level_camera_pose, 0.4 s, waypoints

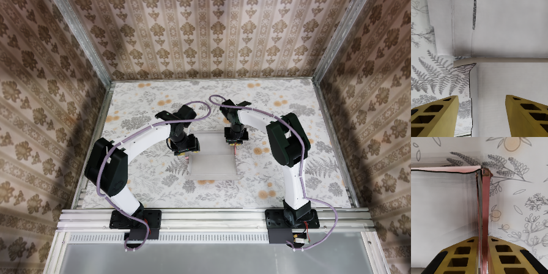R 106 923 503, -1 100 -1, 100 1 -1, 5. L -93 847 425, 22 97 2, 97 -22 9, 44. Camera 946, -3 86 50, 100 3 0
R527731376499600499600501499005 L477712356522597502597478509044

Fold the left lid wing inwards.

R527731376499600499600501499001 L478712355494600501600506494044
